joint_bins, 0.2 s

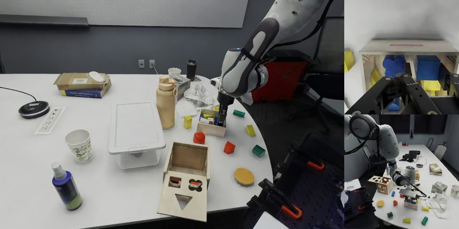R joints -27 48 5 -117 -14 166 -44, 525 -193 62, 1 -1 -100, -54 84 -2, 41. Camera 180 496 611, 57 -59 -58, -70 -72 4

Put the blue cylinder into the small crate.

125 106 135 113 131 118 127 135
